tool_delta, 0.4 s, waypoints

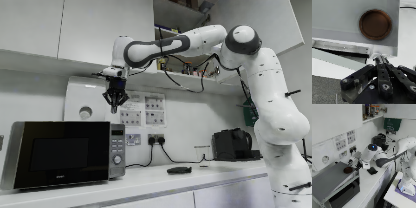R -193 -186 755, -24 88 42, 86 -1 51, 0. Camera 124, 1 -27 96, 100 5 0

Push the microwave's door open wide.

R512472502503492495499
